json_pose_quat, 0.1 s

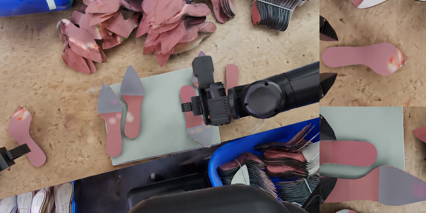R 343 -150 92, 29 -1 -96, -3 -100 0, 63. L 303 440 112, 31 10 -95, 31 -95 0, 56. Camera 165 17 760, 29 -6 -96, -21 -98 0
{"right": {"position": [0.343, -0.150, 0.092], "rotation": [0.003, 0.989, -0.012, 0.146], "gripper": 0.063}, "left": {"position": [0.303, 0.440, 0.112], "rotation": [0.023, -0.974, -0.155, -0.163], "gripper": 0.056}}

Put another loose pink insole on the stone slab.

{"right": {"position": [0.358, -0.186, 0.113], "rotation": [0.007, 0.987, -0.042, 0.154], "gripper": 0.064}}
